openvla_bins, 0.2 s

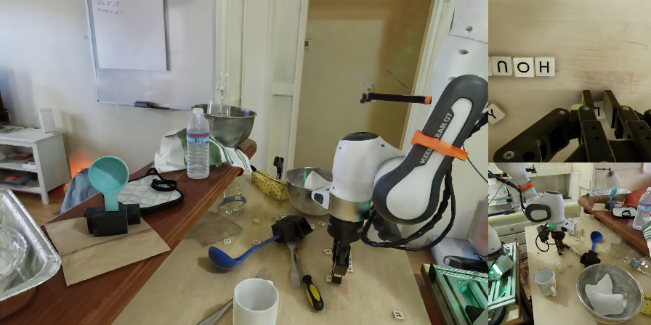R 221 270 739, -4 94 34, -26 32 -91, 18. Camera 514, 4 -94 -34

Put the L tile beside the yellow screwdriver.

128 128 128 128 128 128 23
